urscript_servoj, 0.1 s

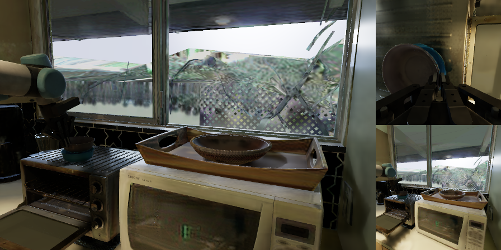R joints -173 -87 95 -115 -90 90, 560 200 341, 30 4 -95, -95 -12 -30, 4. Camera 25 -595 546, 86 48 -16, 49 -87 1
servoj([-3.0254, -1.5269, 1.6505, -2.0053, -1.5670, 1.5652])
rq_move(242)

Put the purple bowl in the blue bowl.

servoj([-3.0257, -1.5223, 1.6672, -2.0220, -1.5667, 1.5650])
rq_move(254)
